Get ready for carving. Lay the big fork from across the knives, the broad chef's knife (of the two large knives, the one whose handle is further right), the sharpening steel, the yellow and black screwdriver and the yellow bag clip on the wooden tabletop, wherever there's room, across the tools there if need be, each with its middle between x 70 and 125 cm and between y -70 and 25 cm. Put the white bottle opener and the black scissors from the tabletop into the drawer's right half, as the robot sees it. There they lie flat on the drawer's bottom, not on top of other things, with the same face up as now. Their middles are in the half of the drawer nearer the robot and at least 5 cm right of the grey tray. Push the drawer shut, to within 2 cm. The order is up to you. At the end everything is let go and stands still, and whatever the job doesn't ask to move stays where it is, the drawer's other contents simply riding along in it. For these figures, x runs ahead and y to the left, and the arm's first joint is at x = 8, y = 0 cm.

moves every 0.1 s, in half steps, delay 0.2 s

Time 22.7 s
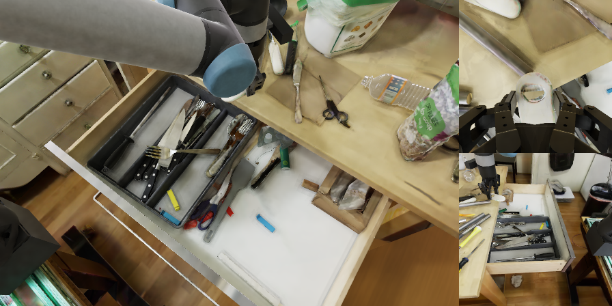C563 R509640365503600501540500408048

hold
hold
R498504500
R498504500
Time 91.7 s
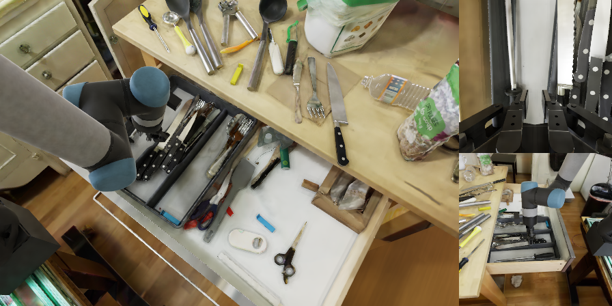C563 R434683359467593519581538454019

hold
hold
hold
R503506510
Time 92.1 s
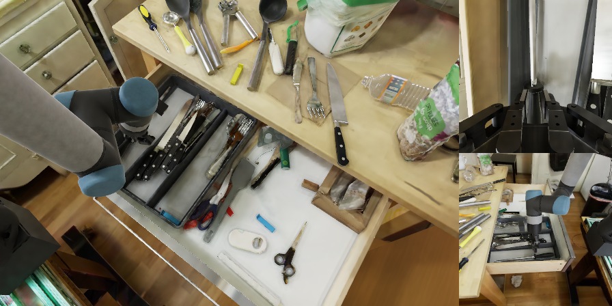C563 R427685360463591521579542455019

R505510521498498498500
R508514529497498496500
R508514529497498494500
R508514529497500494500
R509514525
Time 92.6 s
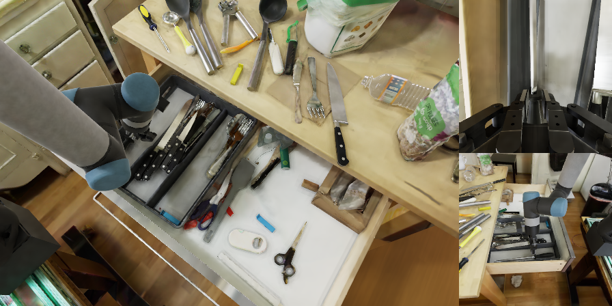C563 R428687364465592519580540455019

R502518518
R497524510
R493522505
R496516503
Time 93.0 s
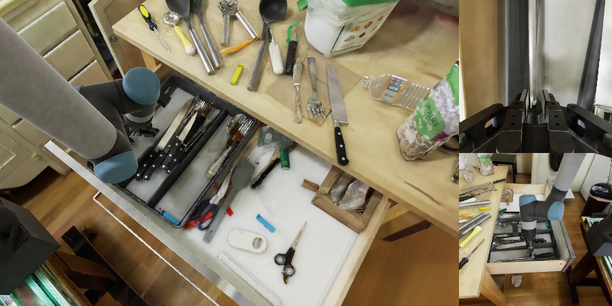C563 R428690367467592518581538455019

R498512504
R498512504
R498512504
R498508504
